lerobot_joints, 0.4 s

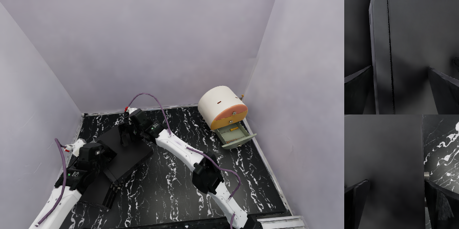R joints 45 136 135 -36 -10 21, 414 171 181, 44 67 -60, 60 -72 -36, 84. L joints -13 65 54 -35 -24 -50, 310 277 181, 72 26 -64, 58 -73 36, 88. Camera -48 -33 873, 65 -2 -76, -7 -100 -3
{"right_j1.pos": 44.7, "right_j2.pos": 136.3, "right_j3.pos": 135.1, "right_j4.pos": -36.2, "right_j5.pos": -9.6, "right_j6.pos": 20.8, "right_grip.pos": 94, "left_j1.pos": -12.5, "left_j2.pos": 64.8, "left_j3.pos": 54.5, "left_j4.pos": -35.1, "left_j5.pos": -24.1, "left_j6.pos": -50.4, "left_grip.pos": 99}

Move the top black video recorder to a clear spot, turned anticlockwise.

{"right_j1.pos": 41.8, "right_j2.pos": 128.9, "right_j3.pos": 128.7, "right_j4.pos": -33.9, "right_j5.pos": -15.6, "right_j6.pos": 20.8, "right_grip.pos": 93, "left_j1.pos": -18.4, "left_j2.pos": 69.4, "left_j3.pos": 59.8, "left_j4.pos": -28.5, "left_j5.pos": -25.2, "left_j6.pos": -53.4, "left_grip.pos": 95}
